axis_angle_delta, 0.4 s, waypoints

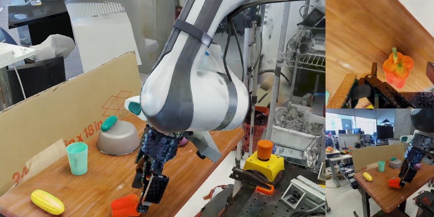R 456 148 42, 23 24 -94, -71 71 0, 75. Camera 50 649 559, 51 -74 -44, -82 -57 0

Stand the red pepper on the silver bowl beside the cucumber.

position: 1.2 0.6 -1.8; rotation: 0.52 -0.64 0.57 0.7; gripper: 7.4
